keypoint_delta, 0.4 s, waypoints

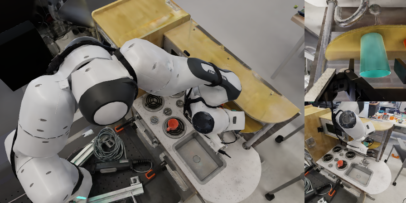R 340 852 417, 54 74 40, -60 0 80, 66. Camera 1152, 0 86 50, 100 0 0

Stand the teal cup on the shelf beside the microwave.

R418496454495502504498502495
